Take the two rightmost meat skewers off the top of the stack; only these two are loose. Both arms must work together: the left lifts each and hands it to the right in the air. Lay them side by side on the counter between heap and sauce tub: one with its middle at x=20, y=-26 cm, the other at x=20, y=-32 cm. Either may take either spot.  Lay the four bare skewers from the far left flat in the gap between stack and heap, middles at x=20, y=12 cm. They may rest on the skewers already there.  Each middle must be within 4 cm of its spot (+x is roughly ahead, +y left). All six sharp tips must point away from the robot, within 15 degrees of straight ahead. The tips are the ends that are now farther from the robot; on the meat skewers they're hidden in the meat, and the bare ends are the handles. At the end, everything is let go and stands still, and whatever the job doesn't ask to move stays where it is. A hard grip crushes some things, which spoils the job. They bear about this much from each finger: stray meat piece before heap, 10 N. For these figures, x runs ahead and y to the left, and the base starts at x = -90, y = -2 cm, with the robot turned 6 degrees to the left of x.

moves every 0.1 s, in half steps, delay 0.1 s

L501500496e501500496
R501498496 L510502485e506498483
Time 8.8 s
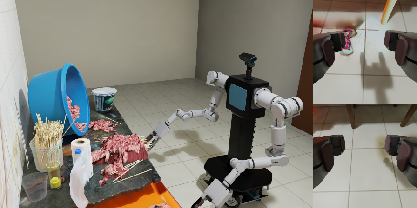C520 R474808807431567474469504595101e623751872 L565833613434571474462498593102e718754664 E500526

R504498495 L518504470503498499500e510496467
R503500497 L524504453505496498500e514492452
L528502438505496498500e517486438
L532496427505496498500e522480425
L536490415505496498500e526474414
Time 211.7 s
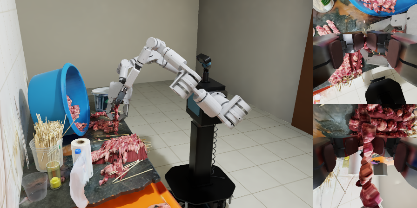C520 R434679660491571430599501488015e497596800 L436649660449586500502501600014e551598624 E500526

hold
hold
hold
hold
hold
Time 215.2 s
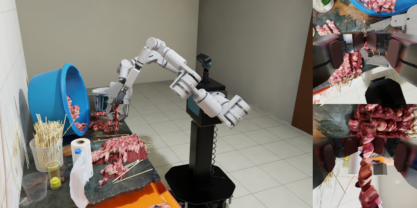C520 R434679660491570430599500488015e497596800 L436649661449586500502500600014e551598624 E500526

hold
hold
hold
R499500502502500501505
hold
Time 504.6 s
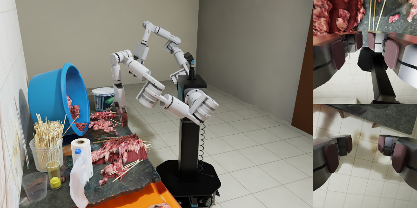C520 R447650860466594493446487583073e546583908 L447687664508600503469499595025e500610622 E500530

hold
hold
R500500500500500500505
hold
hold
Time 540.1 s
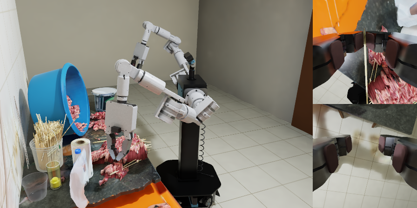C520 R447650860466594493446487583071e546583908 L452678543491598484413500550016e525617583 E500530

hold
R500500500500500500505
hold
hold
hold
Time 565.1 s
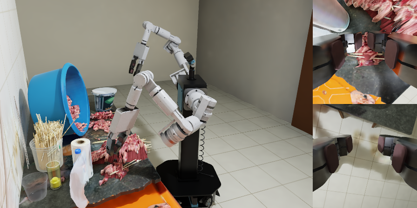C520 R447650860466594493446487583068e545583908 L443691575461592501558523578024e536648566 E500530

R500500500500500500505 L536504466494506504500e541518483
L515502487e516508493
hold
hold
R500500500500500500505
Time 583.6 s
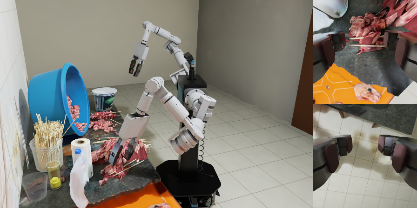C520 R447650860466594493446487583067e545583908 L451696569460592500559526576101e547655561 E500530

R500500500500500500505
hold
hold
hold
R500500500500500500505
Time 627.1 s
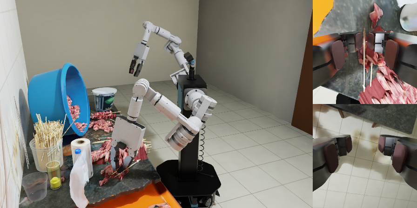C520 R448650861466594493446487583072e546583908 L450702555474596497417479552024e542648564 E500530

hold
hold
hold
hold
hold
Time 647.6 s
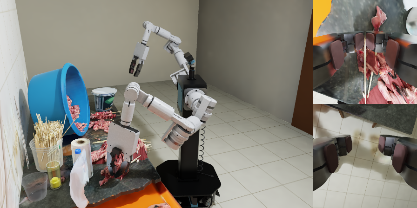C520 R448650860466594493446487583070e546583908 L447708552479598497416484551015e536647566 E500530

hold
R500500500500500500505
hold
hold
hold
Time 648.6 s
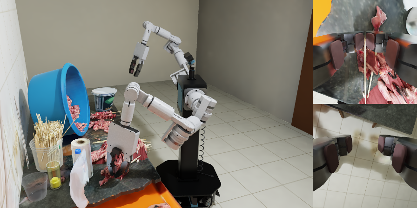C520 R448650860466594493446487583073e546583908 L447708552479598497416484551015e536647566 E500530

hold
hold
R500500500500500500505
hold
hold
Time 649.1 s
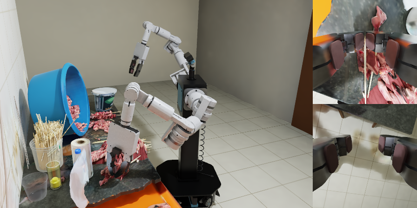C520 R448650860466594493446487583069e546583908 L447708552479598497416484551015e536647566 E500530

hold
R500502500500500500505
hold
hold
hold
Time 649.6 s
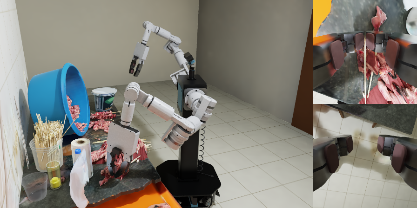C520 R448650860466594493446487583069e546583908 L447708552479598497416484551015e536647566 E500530

hold
hold
hold
hold
hold
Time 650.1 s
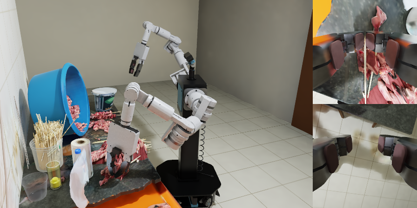C520 R448650860466594493446487583073e546583908 L447708552479598497416484551015e536647566 E500530

hold
hold
R500500500500500500505
hold
hold
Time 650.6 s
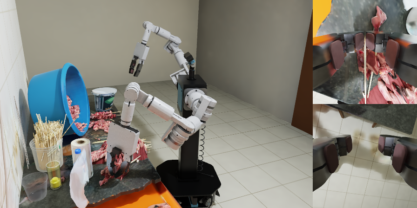C520 R448650860466594493446487583068e546583908 L447708552479598497416484551015e536647566 E500530

hold
R500498500500500500506
hold
hold
hold
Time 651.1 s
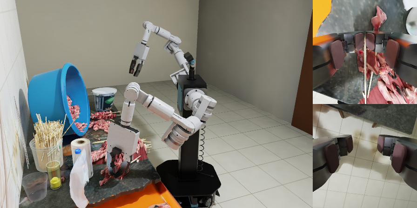C520 R448650860466594493446487583071e546583908 L447708552479598497416484551015e536647566 E500530

hold
hold
hold
R500500500500500500505
hold
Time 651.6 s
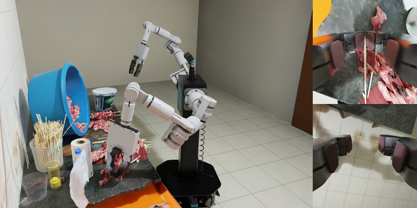C520 R448650860466594493446487583073e546583908 L447708552479598497416484551015e536647566 E500530

hold
hold
R500500500500500500506
hold
hold
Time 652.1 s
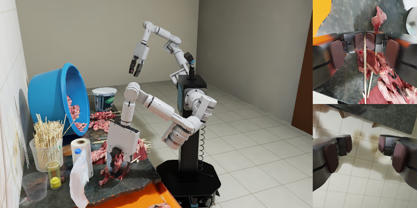C520 R448650860466594493446487583069e546583908 L447708552479598497416484551015e535645567 E500530

L496492502e492490506
L490468503500502494500e469462522
L488432501499504490500e443426545
L488396501497502492500e440400560
L498376500494498496500e452392567
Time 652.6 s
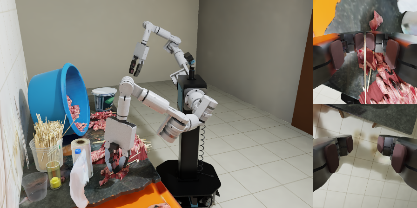C520 R448650860466594493446487583071e546583908 L446696551485599496416490553015e528635573 E500530

L506380500494496500500e468404564
L506416502e483436545
L502464500e493472522
R500500500500500500505 L500492500
hold
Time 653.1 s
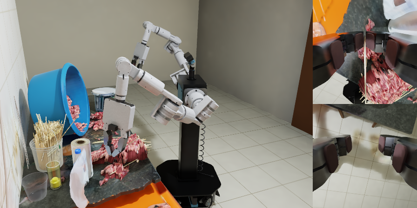C520 R448650861466594493446487583072e546583908 L446678552485599493415491552015e522619584 E500530

hold
hold
hold
hold
hold
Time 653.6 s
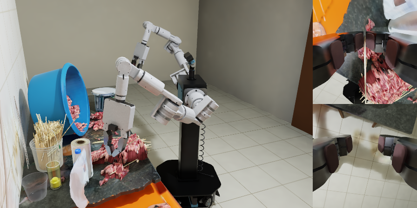C520 R448650861466594493446487583067e546583908 L446678552485599493415491552015e522619584 E500530

R500500500500500500505
hold
hold
hold
R500500500500500500506
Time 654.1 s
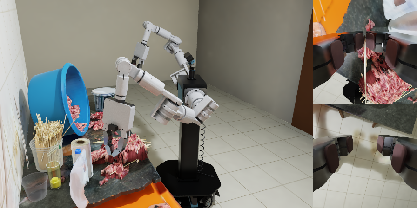C520 R448650861466594493446487583072e546583908 L446678552485599493415491552015e522619584 E500530

hold
hold
hold
hold
hold
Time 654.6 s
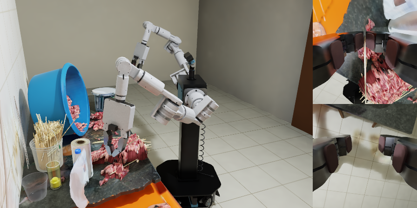C520 R448650861466594493446487583072e546583908 L446678552485599493415491552015e522619584 E500530

hold
hold
hold
hold
hold
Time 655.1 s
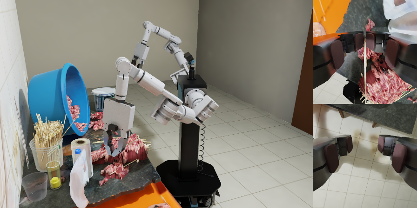C520 R448650861466594493446487583068e546583908 L446678552485599493415491552015e522619584 E500530

R500500500500500500505
hold
hold
hold
R500500500500500500505
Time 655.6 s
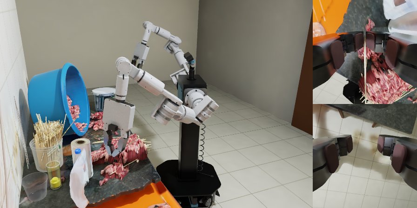C520 R448650861466594493446487583073e546583908 L446678552485599493415491552015e522619584 E500530

hold
hold
hold
hold
hold
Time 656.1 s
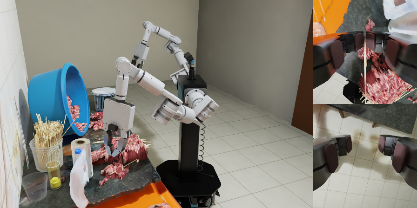C520 R448650861466594493446487583071e546583908 L446678552485599493415491552015e522619584 E500530

hold
R500502500500500500505
hold
hold
hold
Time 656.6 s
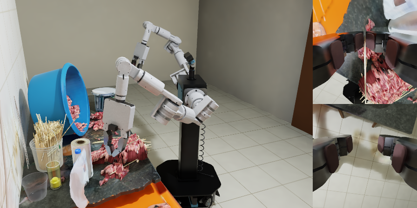C520 R448650861466594493446487583067e546583908 L446678552485599493415491552015e522619584 E500530

R500500500500500500506
hold
hold
hold
hold
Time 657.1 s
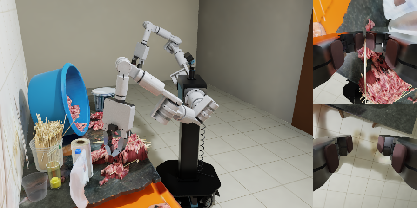C520 R448650861466594493446487583073e546583908 L446678552485599493415491552015e522619584 E500530

hold
hold
hold
hold
hold
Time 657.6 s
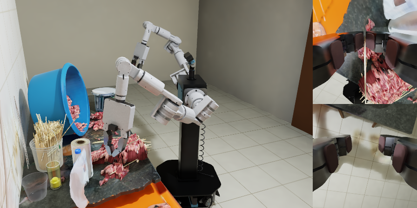C520 R448650861466594493446487583071e546583908 L446678552485599493415491552015e522619584 E500530

hold
R500500500500500500505
hold
hold
hold
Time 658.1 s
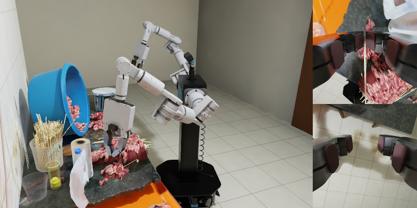C520 R448650861466594493446487583067e546583908 L446678552485599493415491552015e522619584 E500530

R500500500500500500506
hold
hold
hold
hold
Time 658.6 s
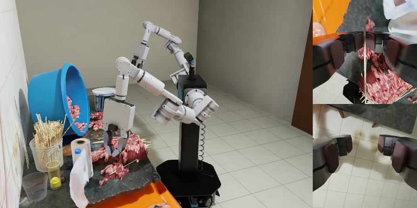C520 R448650861466594493446487583073e546583908 L446678552485599493415491552015e521619585 E500530

L487498511498502500500e492498508
L455492543494512500500e474492527
R500500500500500500505 L417486589490524501500e451486553
L383486637490534503500e433484576
L368496682490542501500e421486601
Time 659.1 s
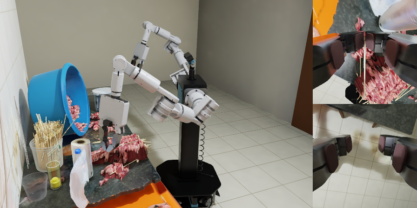C520 R447650860466594493446487583070e546583908 L431675568483598489424493564015e513617595 E500530

L368512720488548501500e416494619
R500500500500500500505 L382528747490552499500e422506625
L406544759494552498500e430512632
L432554750496546498500e444520625
L460558722498540496500e459524610
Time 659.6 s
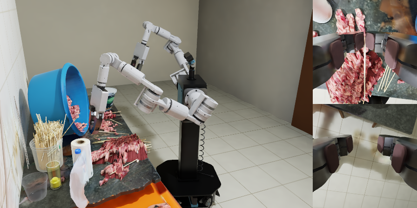C520 R448650861466594493446487583068e546583908 L402683631478597491459499591015e496618623 E500530

R500500500500500500505 L484550673500532496500e473520587
L496532606500518498500e485514551
L500514540500506498500e495504524
L500504506
hold
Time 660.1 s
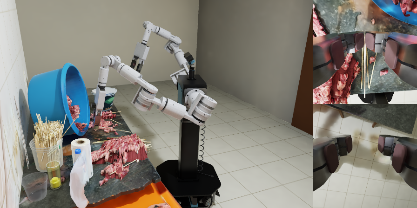C520 R448650861466594493446487583073e547583908 L400690656480598495474500597015e490621638 E500530

hold
hold
R500500500500500500505
hold
hold
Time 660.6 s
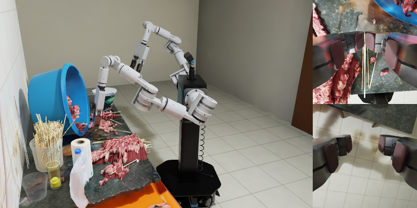C520 R448650861466594493446487583069e546583908 L400690656480598495474500596015e490621638 E500530

hold
R500500500500500500506
hold
hold
hold
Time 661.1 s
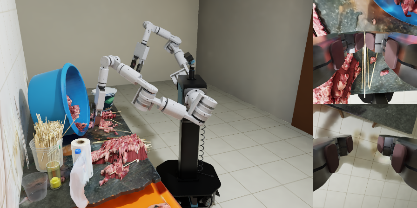C520 R448650861466594493446487583071e546583908 L400690656480598495474500596015e490621638 E500530

hold
hold
hold
R500500500500500500505
hold
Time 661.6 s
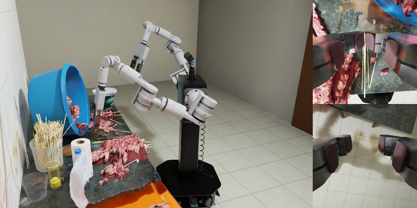C520 R448650861466594493446487583073e546583908 L400690656480598495474500596015e490621638 E500530

hold
hold
R500500500500500500505
hold
hold
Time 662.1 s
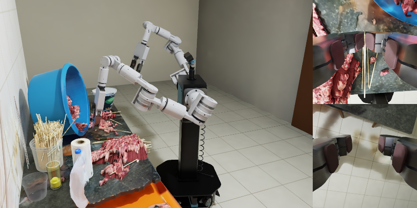C520 R448650861466594493446487583068e546583908 L400690656480598495474500596015e490621638 E500530

hold
hold
hold
hold
R500500500500500500505
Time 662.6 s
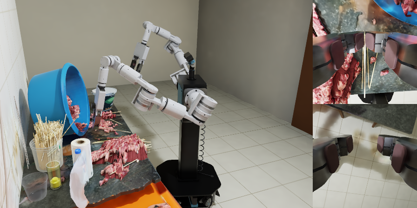C520 R448650861466594493446487583072e546583908 L400690656480598495474500596015e490621638 E500530

hold
hold
hold
R500500500500500500506
hold
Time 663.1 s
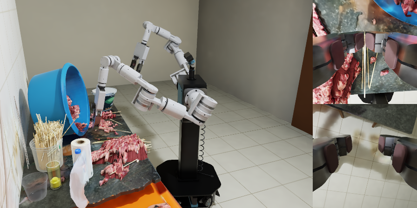C520 R448650861466594493446487583072e546583908 L400690656480598495474500596015e490621638 E500530

hold
hold
hold
hold
hold
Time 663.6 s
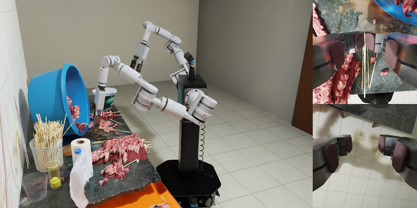C520 R448650861466594493446487583068e546583908 L400690656480598495474500596015e490621638 E500530

hold
hold
hold
hold
R500502500500500500505
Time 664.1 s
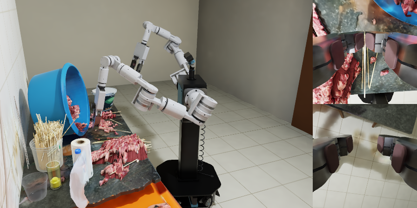C520 R448650861466594493446487583073e546583908 L400690656480598495474500596015e490621638 E500530

hold
hold
hold
R500500500500500500506
hold
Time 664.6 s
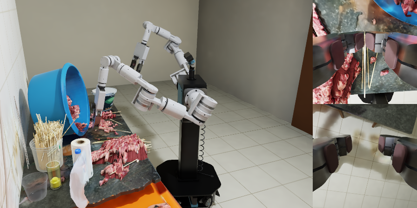C520 R448650861466594493446487583072e546583908 L400690656480598495474500596015e490621638 E500530

hold
hold
hold
hold
hold
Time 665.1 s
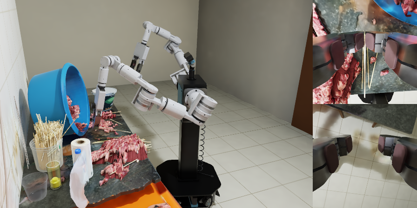C520 R448650861466594493446487583068e546583908 L400690656480598495474500596015e490621638 E500530

hold
hold
hold
hold
R500500500500500500505
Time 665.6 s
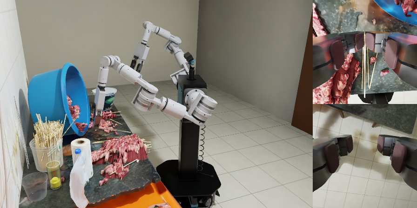C520 R448650861466594493446487583073e546583908 L400690656480598495474500596015e490621638 E500530

hold
hold
hold
R500500500500500500505
hold
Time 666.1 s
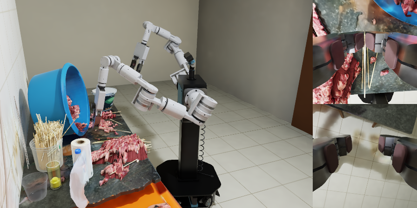C520 R448650861466594493446487583072e546583908 L400690656480598495474500596015e490621638 E500530

hold
hold
R500500500500500500505
L492548504500500496500e489522509
L480634505503498486500e472562532
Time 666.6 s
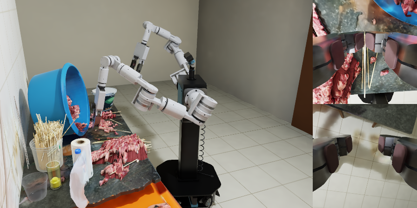C520 R448650861466594493446487583068e546583908 L399693656480598495474500596015e489623639 E500530

L484654503503498484500e472572540
L494582500500498492500e485540511
L500520500
Le501502488
R500500500500500500505 Le499504484
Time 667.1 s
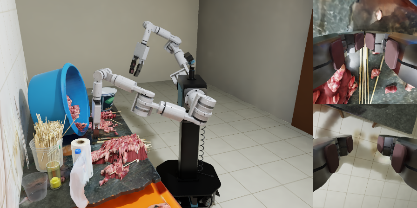C520 R448650861466594493446487583073e546583908 L397714656488599496473501596015e486631645 E500530

Le499504486
Le501502486
Le501502486
R500500500500500500505 Le499504486
Le499504486
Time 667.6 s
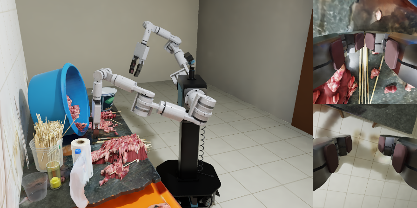C520 R448650861466594493446487583072e546583908 L397713657487599496473500596015e486631645 E500530

L500500502500500500514e501500486
L500498500500500500514e501498486
L500494498500500500508e501500490
L500490500e500498496
L500482502500500500493e501494512
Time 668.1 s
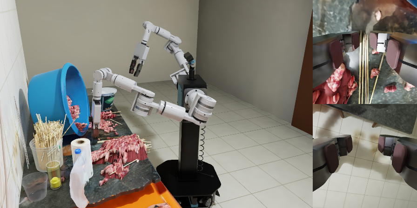C520 R448650861466594493446487583067e546583908 L397713656487599496473500596029e486631647 E500530

R500500500500500500505 L500474500e502492530
L500470502500498500507e504492532
L500470502e505490522
L498470504
R502498500500500500506e505478512 L499470510
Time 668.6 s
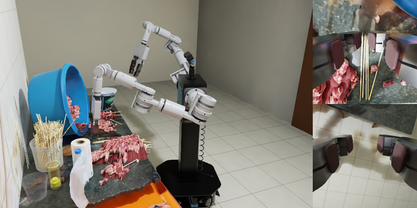C520 R448649860466594493446487583072e546582909 L397704656487599496472500596025e486628653 E500530

Re504494506 L500474502
R500508500 L498486500e504484496
R498510500 L498494500e502488494
R500506500e500508498 L500496502
R500508500e500516496
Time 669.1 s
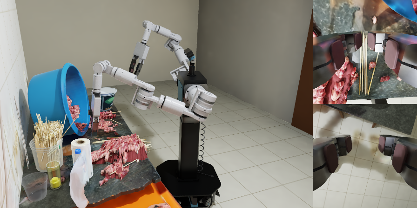C520 R448649861466594493446487583072e547578911 L397702656487599496472500596023e486623654 E500530

R500506500e500518494 L498496500e507500486
R500508498e501520490 L498498494e506508498
R500506498e503518488 L502502508
R500504500e503520488
Re501520488 Le507504484
